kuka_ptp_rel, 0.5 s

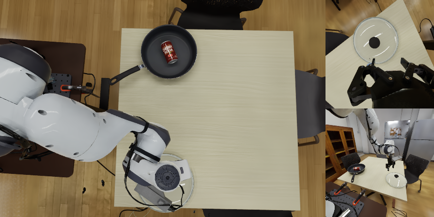R joints -3 43 -19 -107 9 149 -87, 584 -253 159, -3 -13 -99, -87 50 -4, 87. Camera 574 -84 1103, -1 10 -99, 100 6 0

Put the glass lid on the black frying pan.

PTP_REL {A1 -6.57, A2 3.67, A3 2.06, A4 6.96, A5 2.41, A6 -3.90, A7 -2.30}
GRIP(86.9)
